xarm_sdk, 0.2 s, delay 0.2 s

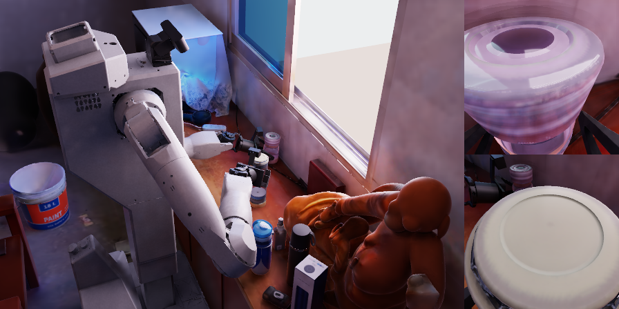R 435 -43 153, 66 59 -47, 67 -74 1, 89. L 611 213 46, 90 -24 -37, -26 -97 0, 89. Camera -228 -1433 1293, 31 77 -56, 93 -37 0
right.set_servo_cartesian([434.8, -42.7, 153.0, 179.2, -62.0, 42.7])
right.set_gripper_position(837)
left.set_servo_cartesian([611.3, 212.8, 46.1, 179.5, -68.5, -14.7])
left.set_gripper_position(842)

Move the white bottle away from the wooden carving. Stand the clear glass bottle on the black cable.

right.set_servo_cartesian([418.2, -58.3, 153.1, 179.6, -61.2, 42.3])
right.set_gripper_position(849)
left.set_servo_cartesian([597.5, 215.0, 45.5, 179.6, -68.6, -14.7])
left.set_gripper_position(850)
